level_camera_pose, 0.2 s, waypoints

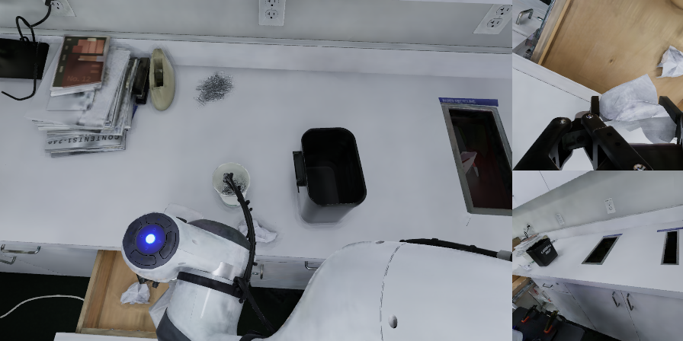R -169 731 140, -11 99 9, -89 -6 -45, 60. Camera 792, 0 89 45, 100 0 0
R458683285489599509411494455060

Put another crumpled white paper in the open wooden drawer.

R451690282491599511410497457021
